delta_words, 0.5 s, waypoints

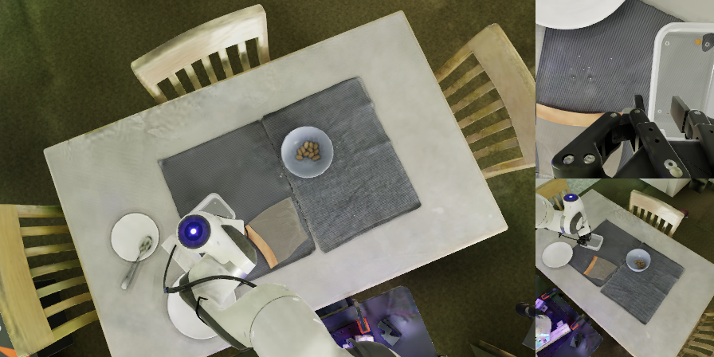R -142 1204 20, 1 100 0, -69 1 73, 35. Camera 1294, 0 99 14, 100 0 0

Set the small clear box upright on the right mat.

R left 3 down 44 tipleft 1 close 1
